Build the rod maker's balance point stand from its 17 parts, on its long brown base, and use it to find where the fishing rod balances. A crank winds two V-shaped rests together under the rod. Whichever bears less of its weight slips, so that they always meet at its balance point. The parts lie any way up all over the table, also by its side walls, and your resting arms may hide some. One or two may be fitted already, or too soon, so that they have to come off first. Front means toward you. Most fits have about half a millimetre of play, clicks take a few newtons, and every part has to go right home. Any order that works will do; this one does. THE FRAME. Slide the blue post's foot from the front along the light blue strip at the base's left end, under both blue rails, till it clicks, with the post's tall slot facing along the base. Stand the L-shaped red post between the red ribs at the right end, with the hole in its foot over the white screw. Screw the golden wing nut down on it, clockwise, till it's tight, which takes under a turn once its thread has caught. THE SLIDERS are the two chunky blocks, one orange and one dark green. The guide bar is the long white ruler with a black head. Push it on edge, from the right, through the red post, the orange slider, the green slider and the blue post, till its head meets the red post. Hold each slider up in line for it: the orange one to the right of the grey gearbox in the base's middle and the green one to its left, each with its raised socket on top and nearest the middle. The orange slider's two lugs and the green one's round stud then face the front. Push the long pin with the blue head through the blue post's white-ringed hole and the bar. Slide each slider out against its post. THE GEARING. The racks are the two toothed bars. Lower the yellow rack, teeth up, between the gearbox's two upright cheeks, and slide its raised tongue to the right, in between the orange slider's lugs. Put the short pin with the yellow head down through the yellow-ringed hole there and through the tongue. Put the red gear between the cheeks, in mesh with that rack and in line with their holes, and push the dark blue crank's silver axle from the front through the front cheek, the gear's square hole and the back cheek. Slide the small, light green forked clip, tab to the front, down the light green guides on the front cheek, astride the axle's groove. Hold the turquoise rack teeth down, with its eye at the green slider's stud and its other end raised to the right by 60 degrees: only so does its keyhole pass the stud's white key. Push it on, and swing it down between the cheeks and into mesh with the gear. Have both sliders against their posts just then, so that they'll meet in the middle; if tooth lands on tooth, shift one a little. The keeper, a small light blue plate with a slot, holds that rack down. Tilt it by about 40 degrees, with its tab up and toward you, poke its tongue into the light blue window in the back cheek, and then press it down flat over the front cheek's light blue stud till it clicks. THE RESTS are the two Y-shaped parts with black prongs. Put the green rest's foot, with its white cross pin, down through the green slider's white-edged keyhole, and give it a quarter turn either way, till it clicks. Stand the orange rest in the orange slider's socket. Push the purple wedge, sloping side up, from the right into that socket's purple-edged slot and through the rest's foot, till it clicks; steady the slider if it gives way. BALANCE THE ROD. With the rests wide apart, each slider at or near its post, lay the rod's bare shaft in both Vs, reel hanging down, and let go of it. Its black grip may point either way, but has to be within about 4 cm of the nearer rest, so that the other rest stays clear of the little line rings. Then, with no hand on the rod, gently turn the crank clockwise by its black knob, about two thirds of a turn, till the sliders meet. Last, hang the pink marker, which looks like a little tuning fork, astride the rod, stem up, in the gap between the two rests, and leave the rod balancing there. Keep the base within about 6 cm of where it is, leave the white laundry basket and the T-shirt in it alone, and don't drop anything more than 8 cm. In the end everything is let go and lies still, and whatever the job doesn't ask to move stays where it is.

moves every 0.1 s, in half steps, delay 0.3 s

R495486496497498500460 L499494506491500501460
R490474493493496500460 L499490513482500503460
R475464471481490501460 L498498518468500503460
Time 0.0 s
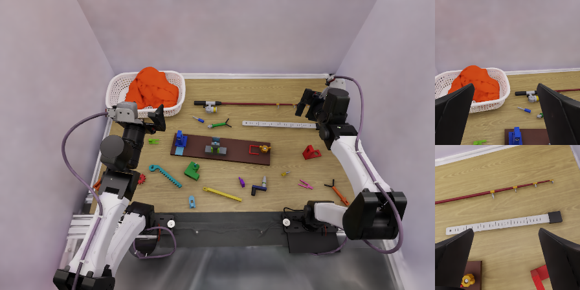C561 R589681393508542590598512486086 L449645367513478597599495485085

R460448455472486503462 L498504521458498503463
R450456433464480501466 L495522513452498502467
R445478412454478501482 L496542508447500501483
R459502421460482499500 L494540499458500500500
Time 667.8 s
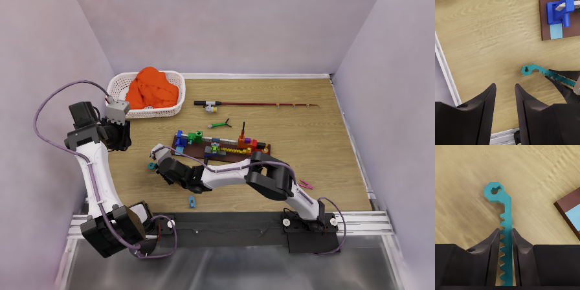C561 R447723346433550554561497579015 L422685356517576563597500474026

R572496466531478444490
R578508472531478441490 L510488500500510500500
R585516474532478438490 L520476503497518500500
R589518476532476438490 L538470505497534500500
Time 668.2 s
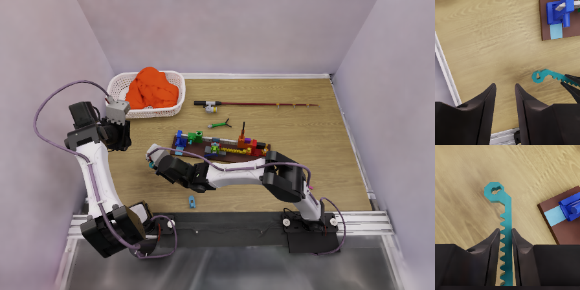C561 R452712342434552554551478583015 L422685356517576563597500474026

R589516476532476438490 L558470505496548501500
R587512477530476439490 L573480499496558498500
R585508478530474439490 L580488495494562499500
R587508480530474439490 L579490490495564496500
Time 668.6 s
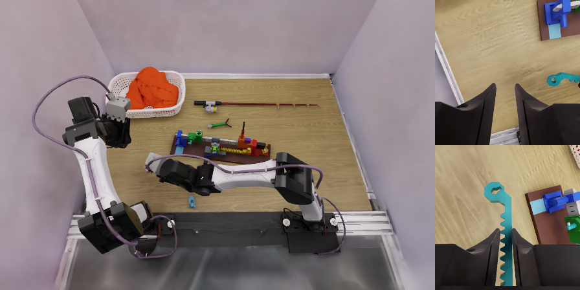C561 R460709339439558554534457584015 L424682358521576561594502465026

R588510482532474438490 L579490490498564497500
R588510482532474438490 L580490488498564494500
R586508483532472438490 L580490485500564493500
R584508484530472439490 L582490481499564491500
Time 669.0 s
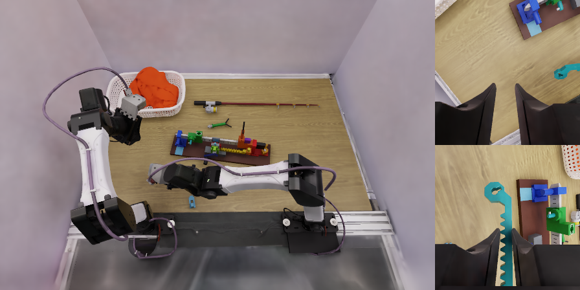C561 R468704336444562554513442580015 L434681359536578550580501440026

R584504487530472439490 L584490480500566490500
R583502490530472439490 L586490476502566489500
R582502488531472436490 L586490473501564487500
R581502489531470436490 L586488468501564484500
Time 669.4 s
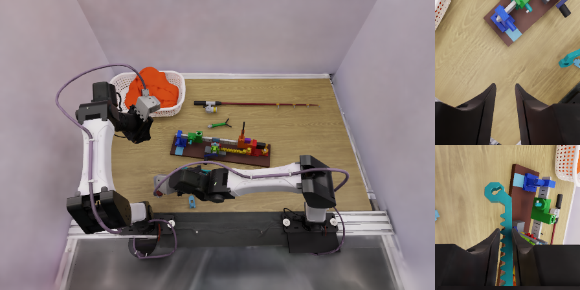C561 R477701334448566555490432572015 L444680359550578537559501419026

R579500490531470436490 L584486467501562484500
R579498493531470436490 L587486463500562483500
R577492494531470436490 L587488457499562481500
R571484496531470436490 L588488455498562480500
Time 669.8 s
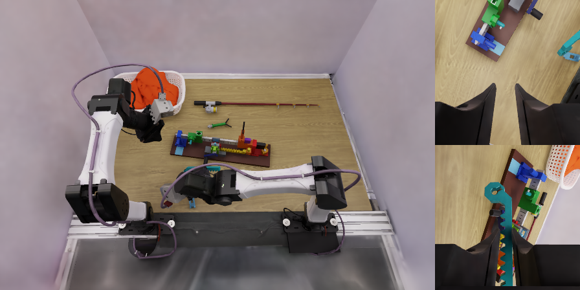C561 R483696332453568556469428562015 L454680358560577524536501407026

R568478498530470435490 L586488449497562478500
R552474504525476443490 L589490442495560476500
R536468509521482453490 L587490436494558475500
R525476507516490467490 L565488446494542477500
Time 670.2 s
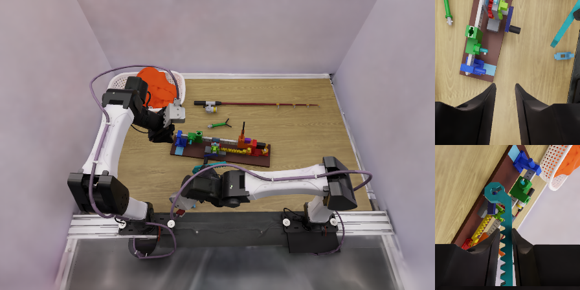C561 R491691331459571557444431545015 L467680355568573503504501400026

R523492505513494474490 L552492446490534480500
R525510504510498476490 L543496447488526484500
R522514504509500479490 L545500443487526485500
R521512502509500481490 L541504441482524486500
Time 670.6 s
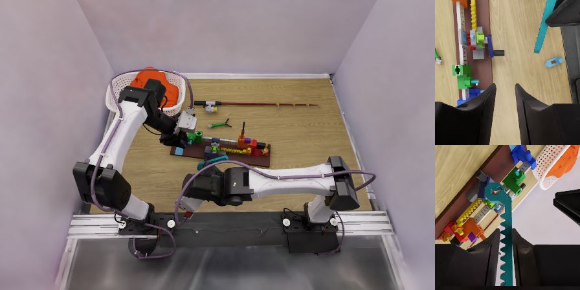C561 R492685332462572558433435537015 L477681350572568487480502402026

R520512503507502483490 L532508448482518488500
R516512501506502484490 L522510452480512490500
R512512499504500488490 L517510456480508492500
R503512498501500492490 L516510457480508492500
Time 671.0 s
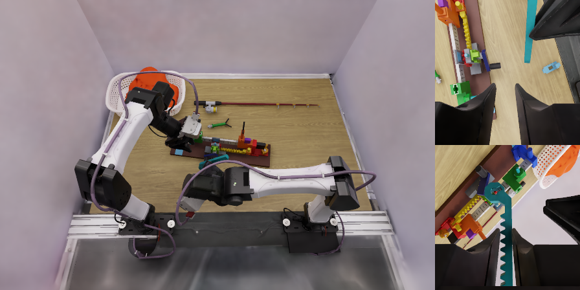C561 R494685333465572560431437535015 L482681346572566479470503405026

R499510498 L515508460483506493500
R496508501 L515508460483506493500
R494504499 L515506462484504494500
R496498501 L512500469485502493500
